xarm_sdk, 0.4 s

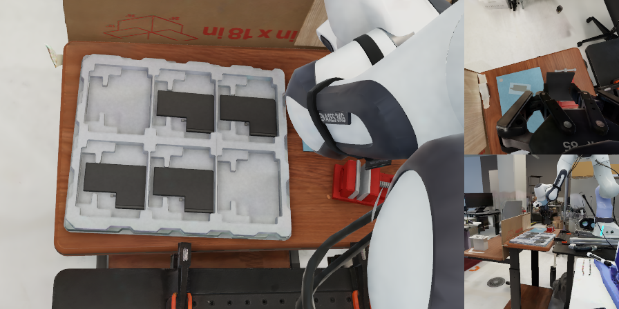R 485 -190 127, -13 -48 -87, -96 28 -1, 43. Camera 148 200 851, 38 -19 -91, -9 -98 16
arm.set_servo_cartesian([485.3, -190.0, 126.9, -179.2, -29.7, -106.8])
arm.set_gripper_position(425)

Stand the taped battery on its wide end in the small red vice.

arm.set_servo_cartesian([462.1, -161.4, 130.9, -178.1, -47.7, -105.2])
arm.set_gripper_position(31)
